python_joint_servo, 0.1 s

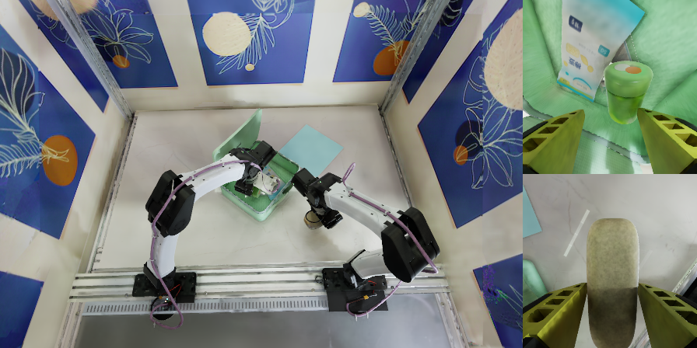R joints 36 80 51 -62 20 96, 208 -232 79, 17 -28 -94, -87 -49 -1, 62. L joints -45 117 91 -50 -16 73, 349 28 70, 34 4 -94, -86 42 -29, 66. Camera -154 -23 971, 50 1 -86, -3 -100 -2
right.servo_j([0.622, 1.388, 0.883, -1.076, 0.346, 1.678])
right.gripper.move(0.062)
left.servo_j([-0.778, 2.047, 1.595, -0.880, -0.273, 1.267])
left.gripper.move(0.066)

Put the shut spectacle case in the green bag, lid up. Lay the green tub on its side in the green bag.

right.gripper.move(0.021)
left.servo_j([-0.780, 2.070, 1.576, -0.868, -0.216, 1.268])
left.gripper.move(0.067)
